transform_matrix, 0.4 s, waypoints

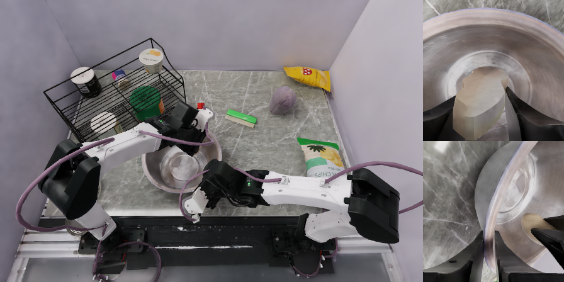R 168 12 101, 24 61 -76, 59 53 61, 15. L 306 55 103, 42 -37 -83, -65 -76 1, 41. Camera -123 8 861, 51 -2 -86, -1 -100 2
right matrix: -0.774 0.588 0.236 0.168 0.590 0.533 0.606 0.012 0.231 0.608 -0.759 0.101; gripper: 0.015
left matrix: 0.629 -0.654 0.419 0.306 -0.538 -0.756 -0.373 0.055 0.561 0.010 -0.828 0.103; gripper: 0.041

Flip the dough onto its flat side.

right matrix: -0.775 0.588 0.232 0.168 0.587 0.534 0.609 0.012 0.235 0.607 -0.759 0.102; gripper: 0.007
left matrix: 0.422 -0.649 0.633 0.314 -0.312 -0.760 -0.570 0.050 0.851 0.043 -0.524 0.139; gripper: 0.039
